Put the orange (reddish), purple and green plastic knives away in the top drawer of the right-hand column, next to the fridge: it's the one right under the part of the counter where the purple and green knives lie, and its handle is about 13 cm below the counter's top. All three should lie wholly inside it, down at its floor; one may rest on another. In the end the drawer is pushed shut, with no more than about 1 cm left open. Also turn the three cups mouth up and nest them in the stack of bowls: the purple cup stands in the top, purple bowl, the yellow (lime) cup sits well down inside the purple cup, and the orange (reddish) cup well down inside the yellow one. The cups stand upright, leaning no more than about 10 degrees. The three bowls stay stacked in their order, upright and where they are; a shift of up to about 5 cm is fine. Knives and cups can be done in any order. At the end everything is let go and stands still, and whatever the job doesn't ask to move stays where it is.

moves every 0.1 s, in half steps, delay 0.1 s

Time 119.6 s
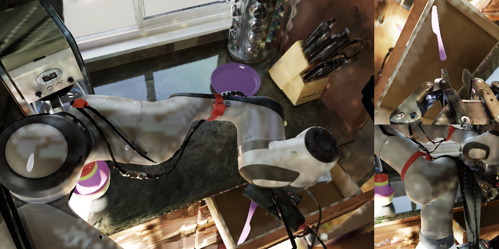C553 R552696338496599515423487563030e442598305

R516470600494538495500
R522474607493538492500
R523484585493528492500
R524490586491528491500
R525492589491532491500
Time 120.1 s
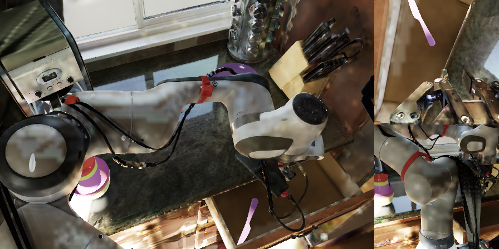C553 R553691353500599515437488577030e442600306

R527490600491536491500
R523494585491528491500
R521494589490528493500
R520496591490530493500
R520494601490534493500
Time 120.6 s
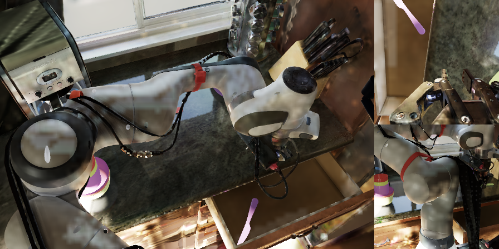C553 R556689367506599513452492587030e444604311

R516498584492528494500
R515500586492528494500
R513502587489530495500
R510504588489532495500
R508506583488528497500
